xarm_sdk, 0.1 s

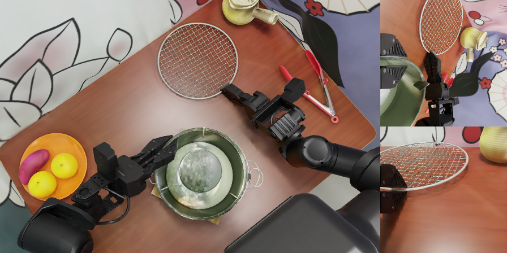R 384 -241 20, 78 7 -62, -62 -6 -78, 6. L 333 3 156, 8 -88 -48, -89 -28 36, 13. Camera 216 31 920, 16 -12 -98, -61 -79 0
right.set_servo_cartesian([384.5, -240.7, 20.3, -128.3, 0.0, -84.8])
right.set_gripper_position(44)
left.set_servo_cartesian([333.3, 2.8, 155.6, 143.2, -53.4, -41.7])
left.set_gripper_position(99)

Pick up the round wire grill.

right.set_servo_cartesian([385.5, -242.8, 21.3, -128.2, -0.1, -85.2])
right.set_gripper_position(0)
left.set_servo_cartesian([331.3, 3.6, 153.7, 143.1, -52.9, -41.8])
left.set_gripper_position(0)
